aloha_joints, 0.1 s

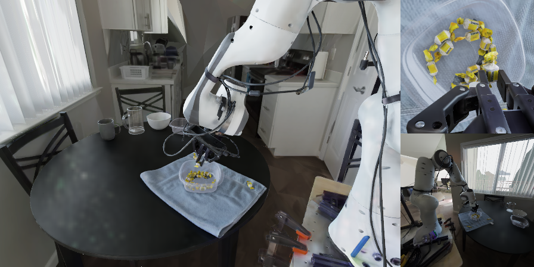R joints 27 19 -20 -140 70 176 29, 530 -21 110, 35 1 -94, 94 4 35, 15. Camera 139 569 548, 51 -76 -41, -83 -56 2
[0.478, 0.333, -0.348, -2.447, 1.219, 3.071, 0.501, 0.18]

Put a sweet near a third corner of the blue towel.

[0.485, 0.318, -0.361, -2.458, 1.185, 3.059, 0.534, 0.00]
